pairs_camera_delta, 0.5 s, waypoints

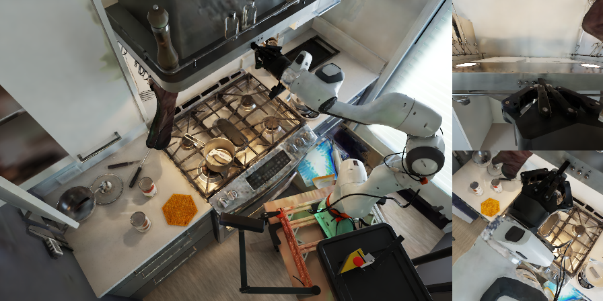R 101 -373 1060, -64 -67 37, -77 56 -31, 0. Camera 1531, 0 -48 -88

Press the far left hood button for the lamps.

position x=+16 y=+22 z=-14 rotation rx=+0.1 ry=+0.6 rz=+0.3 grip=+40
